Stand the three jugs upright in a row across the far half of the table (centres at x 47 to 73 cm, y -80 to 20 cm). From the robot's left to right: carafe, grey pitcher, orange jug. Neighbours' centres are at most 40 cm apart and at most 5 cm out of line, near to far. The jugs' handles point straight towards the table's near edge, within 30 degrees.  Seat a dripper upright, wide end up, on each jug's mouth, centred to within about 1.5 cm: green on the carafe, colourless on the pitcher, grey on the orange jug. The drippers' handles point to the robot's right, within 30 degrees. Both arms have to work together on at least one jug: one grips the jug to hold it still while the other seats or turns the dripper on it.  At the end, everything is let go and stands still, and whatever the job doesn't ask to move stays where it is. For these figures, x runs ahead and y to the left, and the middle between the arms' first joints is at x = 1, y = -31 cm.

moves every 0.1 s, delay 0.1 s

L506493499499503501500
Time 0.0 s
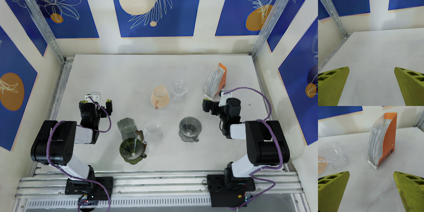C559 R568723393487544589599513508093 L420722392490538592599509507093

L512486498498507502500
L522476495497512503500
L531466495498517504500
L539465493496520504500
L542469490494522505500
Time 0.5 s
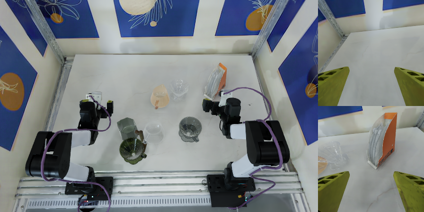C559 R568723393487544589599513508093 L425717389496541591599512499093

L544476484491523505500
L544482480490523505500
L544486476489523505500
L544487474489523505500
L544487472489523505500
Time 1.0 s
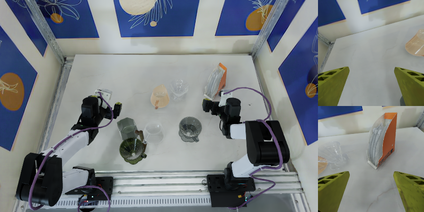C559 R568723393487544589599513508093 L441709382518551584594515470093

L543486471489523505500
L543486470488523505500
L542487469488523505500
L541488467488523505500
L540489466487522505500
